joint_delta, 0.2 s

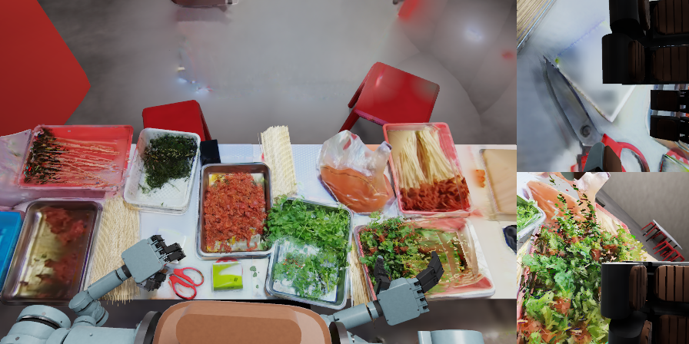R joints 87 -94 35 67 -100 -130 -38, 273 -416 229, 78 -1 -63, -2 100 -3, 124, tips -77 -50 122, -115 -189 105, -91 -202 100, -14 -82 62, 6 -92 53. L joints -63 -70 -97 77 -134 -74 -41, 277 272 55, 12 -8 -99, 84 -52 15, 46, tips -73 76 106, -79 131 114, -56 143 112, -12 82 60, 8 92 53. Camera 16 -19 1273, 45 1 -89, 5 -100 1

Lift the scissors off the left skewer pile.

R500500500500500500500502t500499500i500500500m500501501 L521495478495497495508503t500500500i500499500m500499500r500500501l500500501
